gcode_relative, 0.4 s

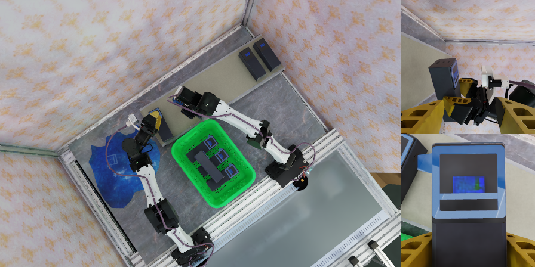R 488 -125 171, 34 6 -94, 25 -97 3, 55. L 538 21 223, 29 -95 -5, 4 -4 100, 51. Camera 241 35 1424, 10 -9 -99, -66 -75 0

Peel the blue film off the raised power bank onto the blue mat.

T1 G91 G1 X-4.0 Y6.5 Z1.3 A0.0 B-0.1 C0.3 S13.3
T2 G91 G1 X-0.6 Y-18.3 Z-0.4 A0.0 B0.0 C-0.7 S52.0
